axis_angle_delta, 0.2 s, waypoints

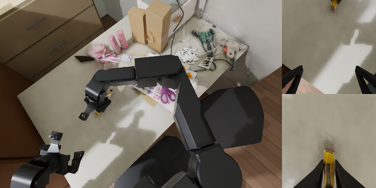R 581 -12 46, 3 29 -96, 93 35 13, 21. L 468 157 138, 27 -31 -91, -77 -64 -1, 99. Base. Camera 260 -96 722, 34 -17 -92, -62 -78 -9

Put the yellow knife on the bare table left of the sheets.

right position: -0.5 0.8 -0.4; rotation: -0.07 0.28 0.96 0.8; gripper: 0.0
left rotation: -0.24 -0.78 -0.57 0.1; gripper: 9.9
base: 0.0 0.0 0.0
